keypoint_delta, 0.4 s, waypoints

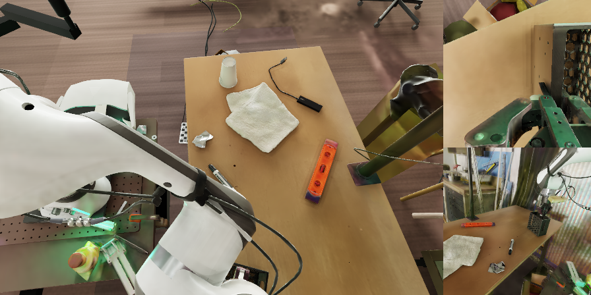R 23 612 -52, 0 100 0, 27 0 96, 12. Camera 724, 0 88 47, 100 0 0

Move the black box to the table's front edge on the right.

R501499500502500507497500492
